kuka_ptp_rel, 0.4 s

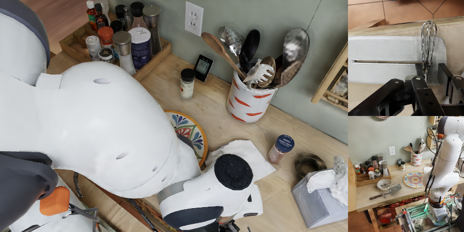R joints -8 -7 -38 -167 -8 163 -33, 244 -233 20, 0 0 -100, 11 99 0, 24. Camera 15 -271 821, 46 34 -82, 60 -80 1

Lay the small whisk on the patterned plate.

PTP_REL {A1 -0.57, A2 0.13, A3 0.64, A4 0.05, A5 0.46, A6 -0.08, A7 -0.49}
GRIP(0.0)
